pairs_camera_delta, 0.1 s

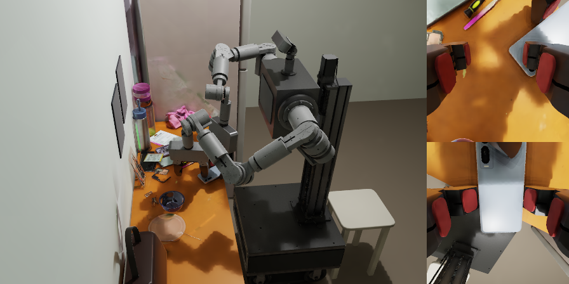R 26 155 2004, -8 83 55, -54 -50 67, 58. L -108 152 1965, 1 48 88, 99 10 -6, 106. Camera 1273, 0 -83 -56

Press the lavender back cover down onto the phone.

R: position x=+0 y=+0 z=+0 grip=-11 | L: position x=-1 y=+2 z=+0 rotation rx=+0.1 ry=+0.0 rz=+0.1 grip=-1
